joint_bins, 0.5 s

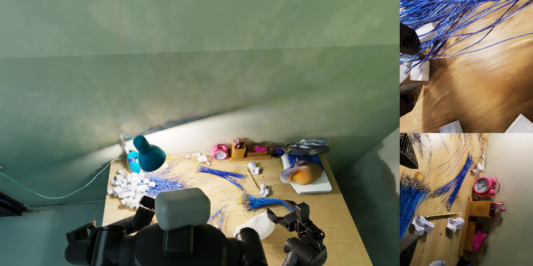R joints 32 -9 -59 -139 -2 44 78, 271 -437 221, 74 34 -58, 40 -92 -2, 92. L joints -11 46 -59 -124 -85 46 -97, 300 229 26, 19 25 -95, -93 34 -10, 40. Camera -106 -42 1388, 56 -1 -83, 1 -100 3

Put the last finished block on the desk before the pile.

128 128 128 128 128 128 128 255 129 128 128 131 131 128 133 0
